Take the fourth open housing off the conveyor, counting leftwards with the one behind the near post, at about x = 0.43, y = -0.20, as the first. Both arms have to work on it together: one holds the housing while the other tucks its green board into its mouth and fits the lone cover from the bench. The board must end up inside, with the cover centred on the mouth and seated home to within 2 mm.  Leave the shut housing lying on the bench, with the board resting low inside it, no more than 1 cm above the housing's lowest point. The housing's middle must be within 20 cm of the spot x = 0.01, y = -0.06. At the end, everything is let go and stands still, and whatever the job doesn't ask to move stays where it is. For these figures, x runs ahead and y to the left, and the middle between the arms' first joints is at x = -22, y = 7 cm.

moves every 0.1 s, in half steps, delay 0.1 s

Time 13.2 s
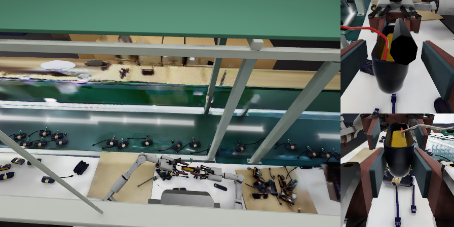C549 R538791372401499514514499599028e599801276 L533788373593533487486501401059e405793321

hold
hold
L502502499500500500460
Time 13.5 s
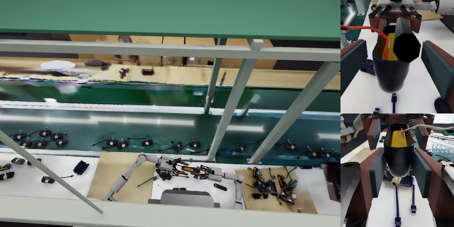C549 R538791372401499514514499599028e599801276 L533788373593533487486501401059e405793321

L502502499500500500460
L502500499500500500460
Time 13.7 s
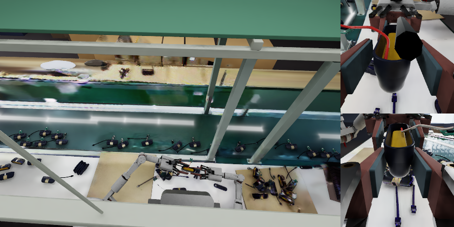C549 R538791371401499514514499599028e599801276 L533788373593534487486501401038e405793321

L502500499500500500473
L500500500500500500473
